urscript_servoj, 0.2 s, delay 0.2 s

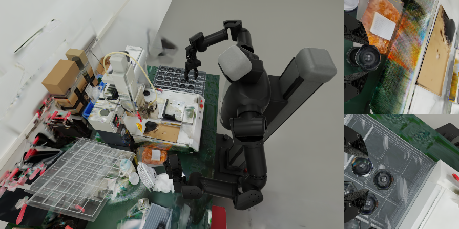R joints -26 -89 45 -102 -1 -24 71, 302 -406 144, -13 22 -97, 84 54 1, 61. L joints 23 38 16 -110 2 15 -70, 340 283 87, 28 -69 -67, -92 -38 1, 51. Camera 259 670 1201, 11 -55 -83, -98 -19 0
servoj([-0.4506, -1.5463, 0.7890, -1.7758, -0.0168, -0.4113, 1.2391]) # right
rq_move(87) # right
servoj([0.4038, 0.6686, 0.2743, -1.9156, 0.0287, 0.2627, -1.2265]) # left
rq_move(113) # left

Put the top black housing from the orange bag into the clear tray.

servoj([-0.5438, -1.4987, 0.7158, -2.1004, -0.1932, 0.1050, 1.3161]) # right
rq_move(81) # right
servoj([0.3725, 0.7849, 0.4014, -2.1912, 0.1364, 0.5307, -1.3717]) # left
rq_move(144) # left
